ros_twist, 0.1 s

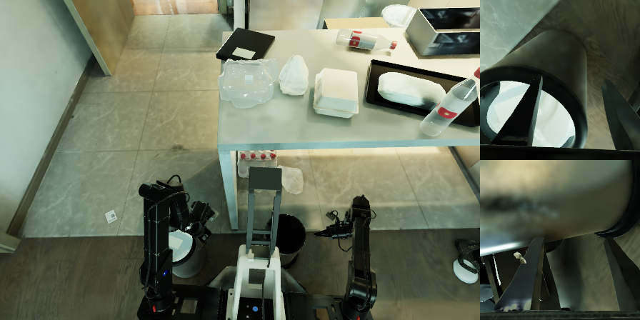R 281 -308 175, -3 91 -40, 14 -40 -91, 44. L 221 237 367, 23 -6 -97, -63 -77 -10, 44. Camera -112 43 1477, 54 4 -84, 5 -100 -1

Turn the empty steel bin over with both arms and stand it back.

right_twist: {linear: {x: 0.000, y: 0.000, z: 0.000}, angular: {x: 0.00, y: 0.00, z: 0.00}}
right_gripper: {position: 0.045}
left_twist: {linear: {x: -0.050, y: -0.162, z: -0.035}, angular: {x: -0.03, y: -0.01, z: 0.19}}
left_gripper: {position: 0.044}
